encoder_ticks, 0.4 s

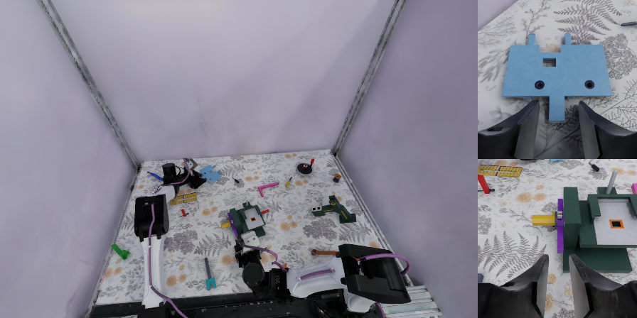R joints 78 96 38 41 62 13, 218 35 127, 95 27 -13, 28 -96 1, 24. L joints 2 150 108 15 56 22, 623 203 18, 54 -80 -26, -83 -56 0, 42. Camera -95 53 879, 70 -5 -72, -9 -100 -2
2934,3135,2485,2518,2748,2202,24,2076,3754,3277,2219,2682,2301,42

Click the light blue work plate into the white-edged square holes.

2934,3135,2485,2518,2748,2202,24,2076,3755,3280,2223,2673,2284,42
